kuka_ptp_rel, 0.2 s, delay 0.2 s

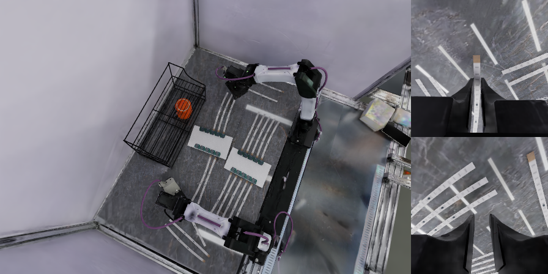R joints 0 112 79 -43 11 31, 390 -319 52, 25 -18 -95, -54 -84 2, 22. L joints 2 116 85 -44 8 32, 409 317 45, 24 -14 -96, -51 -86 -1, 8. Camera 305 291 1142, 12 -28 -95, -91 -42 1

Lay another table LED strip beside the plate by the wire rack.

R: PTP_REL {A1 -3.45, A2 -0.51, A3 -0.82, A4 0.93, A5 -3.33, A6 -8.60}
R: GRIP(23.1)
L: PTP_REL {A1 -3.22, A2 0.86, A3 1.08, A4 -0.74, A5 0.85, A6 2.70}
L: GRIP(0.0)
